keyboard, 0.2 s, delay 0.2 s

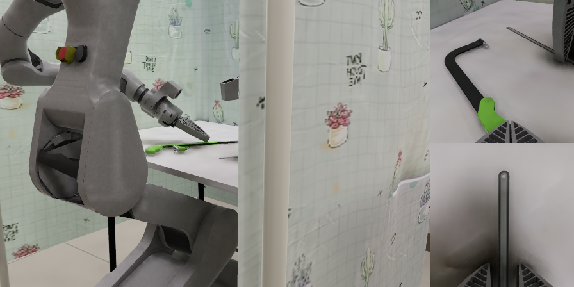R 107 272 1171, -1 100 0, -31 0 95, 24. L -34 263 1322, 82 52 -24, -28 1 -96, 0. Camera 288, 0 21 98, 100 1 0

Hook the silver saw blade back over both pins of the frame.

R> a1 x6
